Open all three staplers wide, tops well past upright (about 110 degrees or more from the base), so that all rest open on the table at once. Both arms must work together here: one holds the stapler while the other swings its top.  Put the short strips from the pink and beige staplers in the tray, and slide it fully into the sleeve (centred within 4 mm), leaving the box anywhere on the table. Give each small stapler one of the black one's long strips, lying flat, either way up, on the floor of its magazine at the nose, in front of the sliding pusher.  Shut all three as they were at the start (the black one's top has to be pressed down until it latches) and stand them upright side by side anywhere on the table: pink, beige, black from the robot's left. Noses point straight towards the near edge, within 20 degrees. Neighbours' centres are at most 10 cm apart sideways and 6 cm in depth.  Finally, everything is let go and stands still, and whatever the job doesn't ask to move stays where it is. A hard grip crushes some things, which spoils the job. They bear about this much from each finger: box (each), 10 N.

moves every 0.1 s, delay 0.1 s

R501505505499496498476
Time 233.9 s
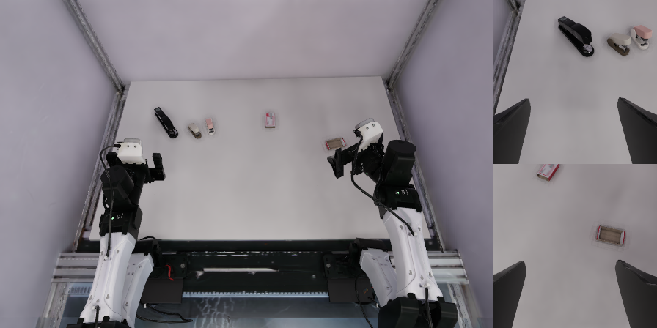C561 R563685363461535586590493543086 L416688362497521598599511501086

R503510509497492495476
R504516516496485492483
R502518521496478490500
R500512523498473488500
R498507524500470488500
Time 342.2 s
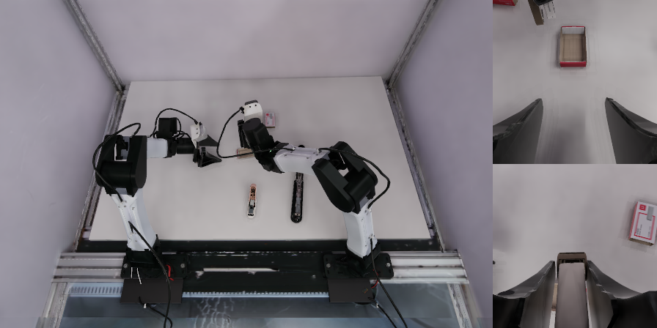C561 R492714403473540588596501529026 L468726389595526514515500401060

R500502499
R500502499
R499502499
R500502499
R500502499
R500502499
R499504496503499501490
R498506493506499502490
R498506492510499503490
R496500494513499505490
R495492498516500507490
R496488501518500508490
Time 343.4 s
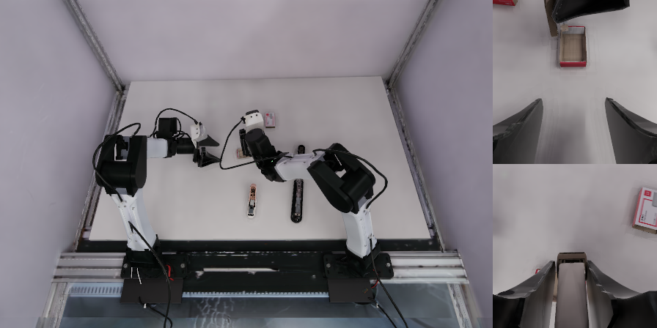C561 R494721398472536589595499531026 L468726389595526514515500401060

R497487502519501509490
R497487501519501509490
R497486500517501509490
R496484500516501508490
R496483501514500508490
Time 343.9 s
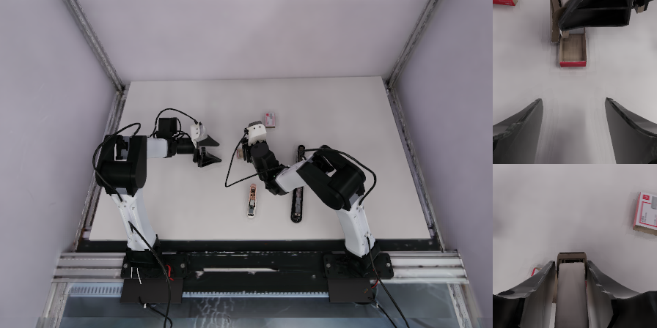C561 R494723397470522593595498531026 L468726389595526514515500401060

R497485501513500507490
R498488500511500506490
R498489499511501506490
R497490499510500505490
R497491498510500505490
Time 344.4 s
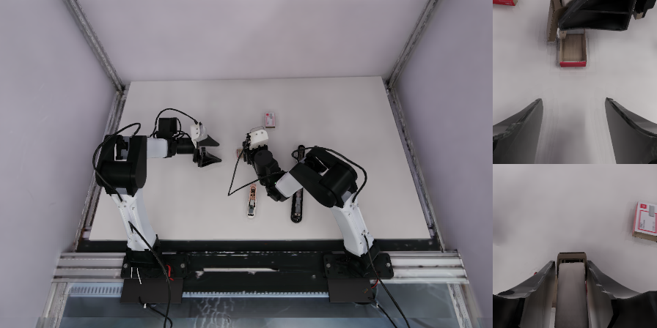C561 R494723397470510595595499531026 L468726389595526514515500401060

R498491499508500504490
R498491499506500504490
R498491499504500503490
R498491499503500503490
R498492499502500502490
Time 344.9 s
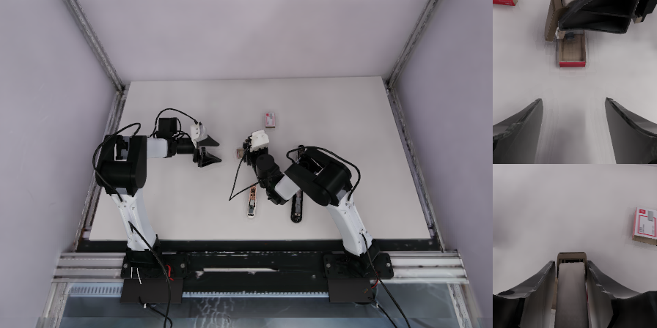C561 R494722397470504595595499530026 L468726389595526514515500401060

R498493499
R498493499
R498494500
R499495500
R500496501
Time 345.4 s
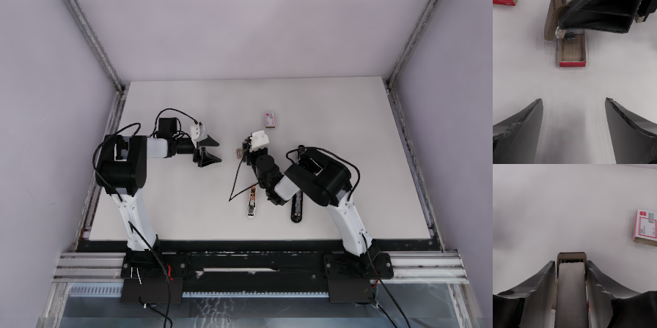C561 R493722397470503595595500530026 L468726389595526514515500401060

R500497501
R500497501
R500497500
R500497501
R500497500
R500497500
R500498500
R500498501
R500497500
R500498500
R500498500
R500489500
R500480500
R502469496495500500490
R504463491489501499490
R508470484481502497490
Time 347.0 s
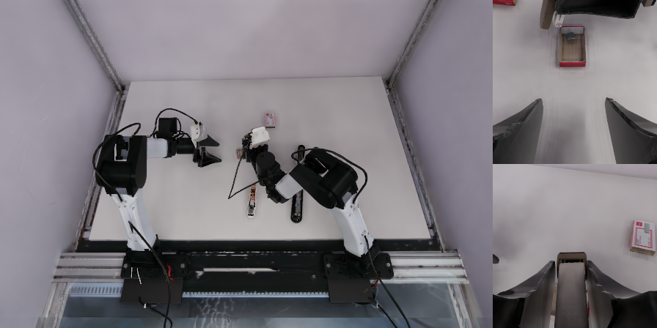C561 R494711396470502595595501530026 L468726389595526514514500401060

R510481478474503496490
R511502474468504494490
R511517474465504492490
R513524474464505492490
R516526473464505492490
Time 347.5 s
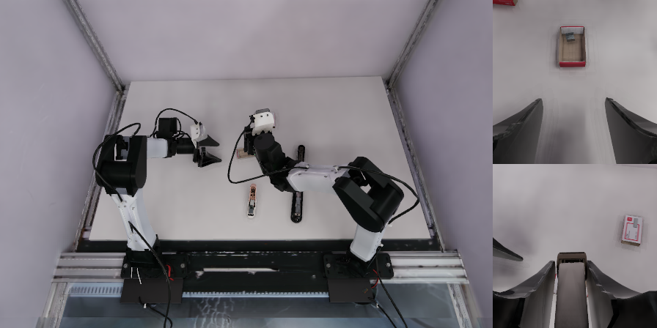C561 R496699390473527593596508526026 L468726389595526514515500401060

R517524471464505493490
R516521469464505495490
R516518468465505496490
R517517467465505496490
R519517466465505496490
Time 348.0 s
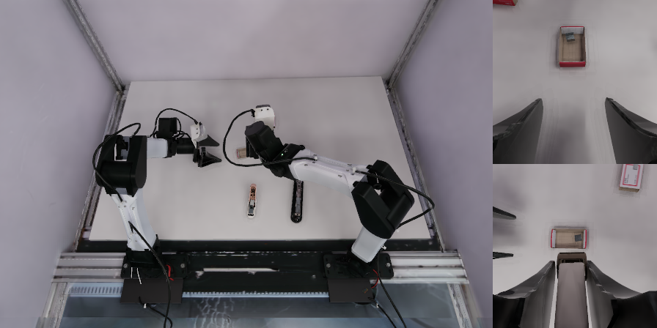C561 R499702382478556580598510519026 L468726389595526514515500401060

R520515467465506496490
R519515466464506496490
R518518464464506495490
R518522463463505494490
R520526461461505493490
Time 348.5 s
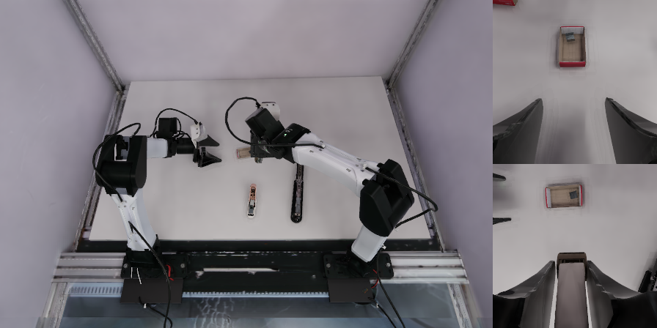C561 R503700373482580558598515510026 L468726389595526514515500401060

R520524460461506492490
R520520461462506493490
R519518460462506493490
R519517458462506493490
R519519458461506493490
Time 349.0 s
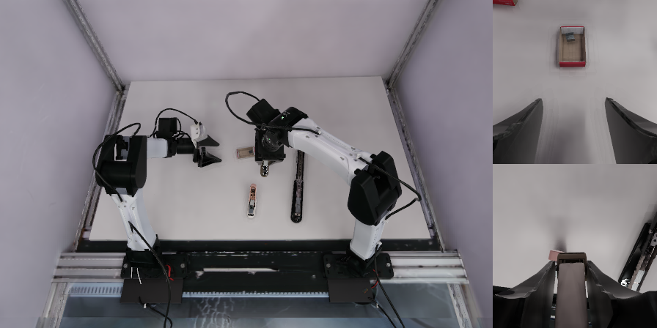C561 R508703364487595527599513502026 L468726389595526514514500401060

R519521457461506494490
R519527456461507494490
R519531456461507493490
R516538459463507494490
R515544461465506494490
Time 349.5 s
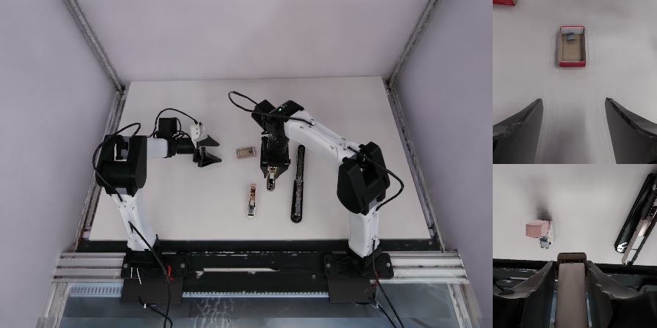C561 R512710355491600496599509494026 L468726389595526514514500401060

R514543464469505494490
R511538470474505495490
R508532476479504496490
R507527479482504497490
R507525481483503497490
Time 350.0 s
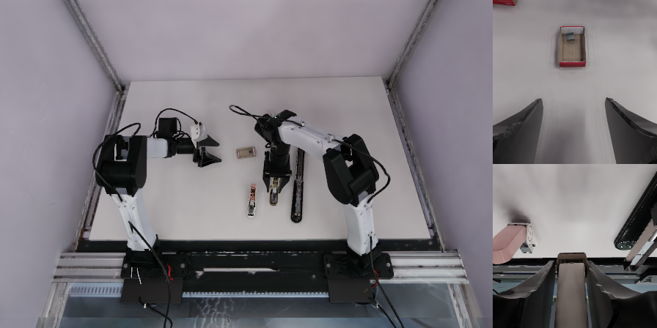C561 R514722349494597477599504490026 L468726389595526514514500401060

R508520482484503497490
R508518483485503497490
R508516483486503497490
R508516483487502496490
R508516483487502496490
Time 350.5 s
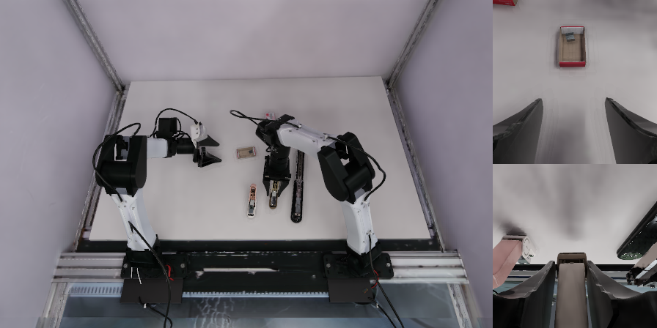C561 R514728348493596474599505489026 L468726389595526514514500401060

R508516483487502496490
R509515483487502496490
R509512483487502496490
R509509483487502496490
R509507483487502496490
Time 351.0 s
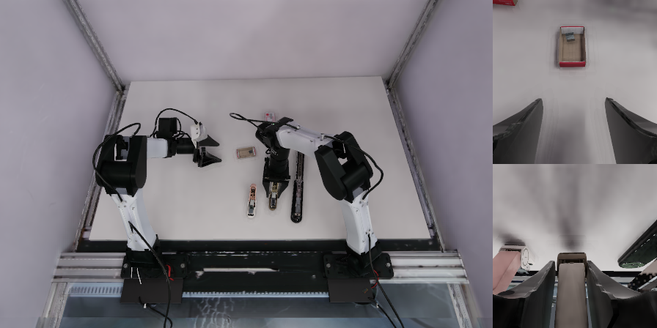C561 R514731348493596473599505489026 L468726389595526514514500401060

R509507482487502496490
R509507482487502496490
R509507482487502496490
R510506483488502496490
R509501485491502496490
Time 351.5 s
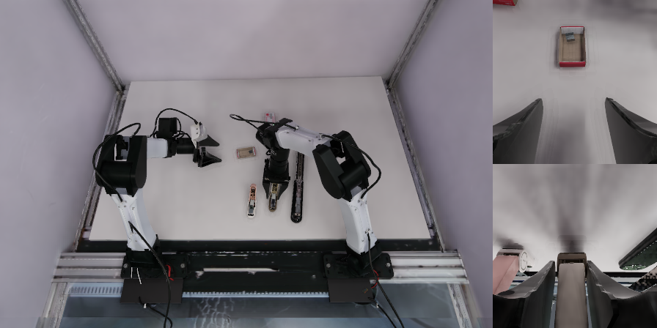C561 R515733347493595468599503488026 L468726389595526514514500401060

R506497489494501497490
R503495493497500498490
R501496497
R500498499
R499498501
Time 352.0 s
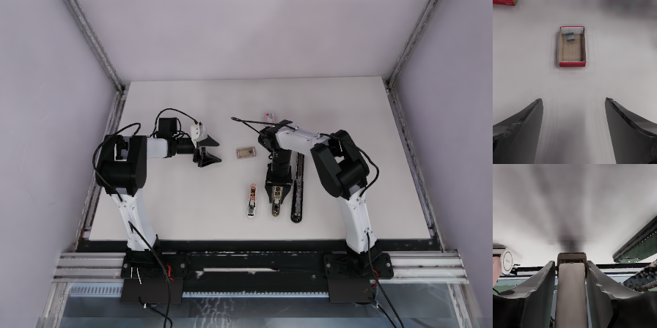C561 R517733343495592462599499487026 L468726389595526514514500401060

R499499502
R499499503
R499499503
R499499503
R498499502
R499499503
R499499503
R499499503
R498502503
R498505503
R499508503
R499511503
R499511503
R500510501
R501509500
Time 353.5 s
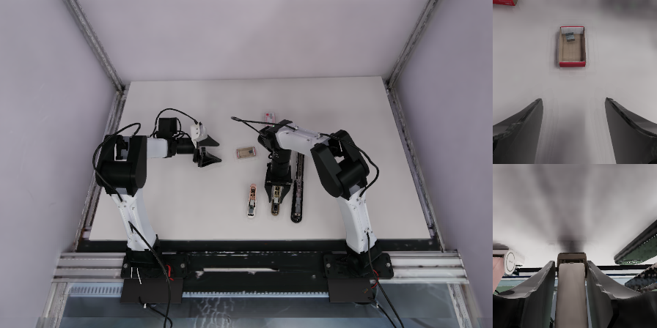C561 R516733344494593464599501487026 L468726389595526514514500401060

R501509499
R502509499499501499530
R502509499499501499530
R502508499499500499528
R502507497
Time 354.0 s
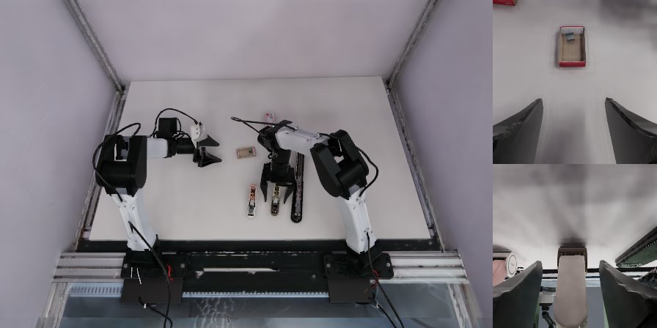C561 R516734345494593464599501487053 L468726389595526514514500401060

R502504497
R501502498
hold
R500493501503500500500
R499485501506500499500
R498473503511500498500
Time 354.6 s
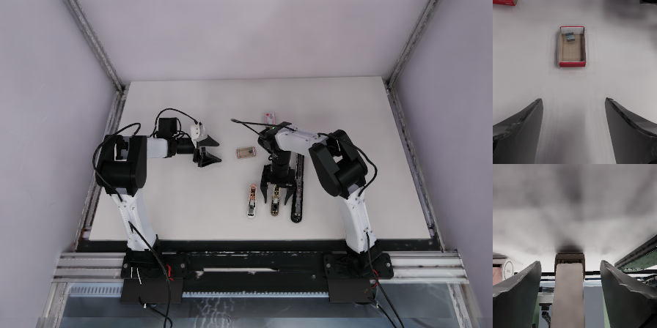C561 R517736344495593463599500486055 L468726389595526514514500401060

R497459506517500498500
R481456505517500499500
R471461503514500500500
R468473501509500499500
R469484501505501499500
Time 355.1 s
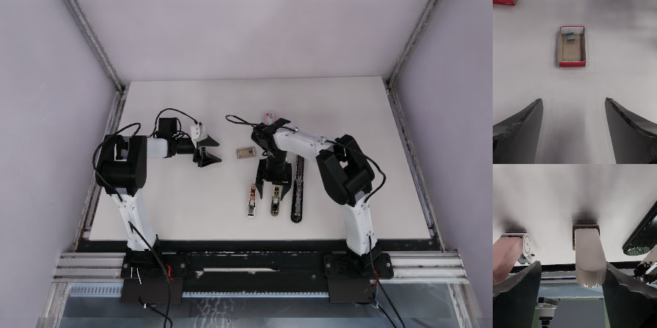C561 R509725345495597477599502488055 L468726389595526514514500401060

R475490501502502498500
R480495500501502497500
R483496499
R486495499
R487493500
